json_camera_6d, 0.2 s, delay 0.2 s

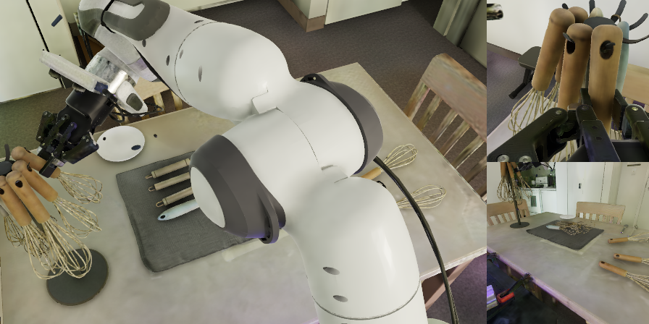R -357 7 764, -54 82 -17, -80 -44 41, 24. Camera 958, 0 -63 -77
{"arm": {"position": [-0.357, 0.007, 0.764], "rotation": [-0.261, -0.361, -0.895, -0.798, -0.440, 0.411], "gripper": 0.024}}

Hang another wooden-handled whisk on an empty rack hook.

{"arm": {"position": [-0.353, 0.009, 0.762], "rotation": [-0.248, -0.365, -0.897, -0.808, -0.432, 0.399], "gripper": 0.000}}
